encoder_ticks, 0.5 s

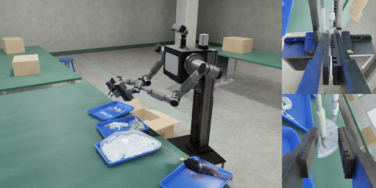R joints 122 -74 -91 -65 89 68 -136, 534 -174 164, 49 85 -19, 54 -13 83, 19. L joints -109 -124 116 -80 -30 59 -69, 495 -162 195, 28 -91 -30, 51 -13 85, 3. Camera 942 1677 864, -32 -88 -34, -94 34 0
3432,1204,1016,1306,3064,2824,506,19,803,642,3366,1138,1711,2715,1267,3

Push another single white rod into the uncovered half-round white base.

3431,1205,1014,1304,3064,2827,508,0,766,677,3364,1202,1630,2669,1303,0
